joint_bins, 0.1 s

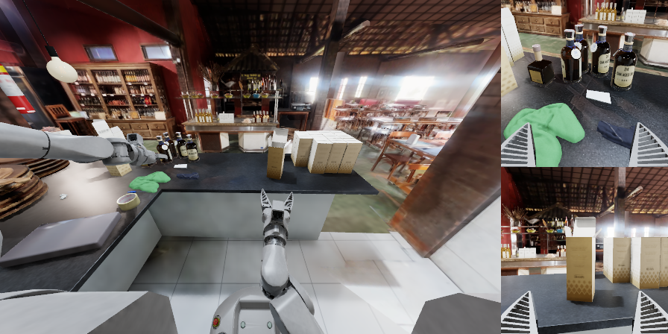R joints -97 -1 -33 -117 -13 -3 -40, 388 -89 171, 98 -18 0, -18 -98 0, 119. L joints -67 70 166 -94 -120 -4 25, 582 575 250, 81 30 -50, 35 -94 0, 119. Base. Camera -113 25 599, 87 1 -50, 1 -100 -1

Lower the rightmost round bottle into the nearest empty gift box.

128 128 128 128 128 128 128 252 128 128 128 128 128 128 128 253 132 128 128
